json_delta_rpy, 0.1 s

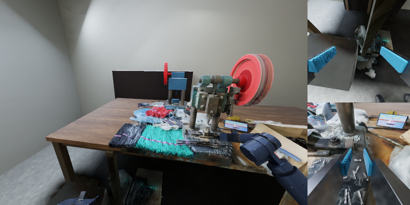R 719 -481 33, 82 -14 -56, -17 -99 0, 23. L 568 398 -310, 72 -2 -69, -1 -100 3, 92. Base. Camera 133 -1 463, 95 0 -31, 1 -100 1

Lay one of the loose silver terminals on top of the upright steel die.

{"right": {"position": {"x": 0.2, "y": -0.5, "z": -1.5}, "rotation": {"roll": 0.0, "pitch": 0.2, "yaw": -0.2}, "grip": 0.22}}
